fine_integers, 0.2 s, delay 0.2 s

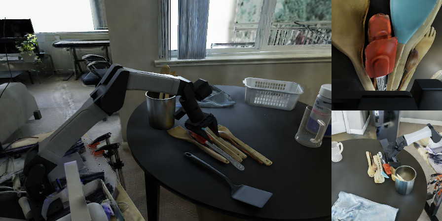R 560 -212 57, 36 -31 -88, 91 -10 41, 37. Camera 4 -559 498, 59 67 -45, 74 -67 -1
55980,-21153,5710,20296,17085,1133,3741

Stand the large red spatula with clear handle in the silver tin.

55499,-20612,2610,20556,17571,710,3971
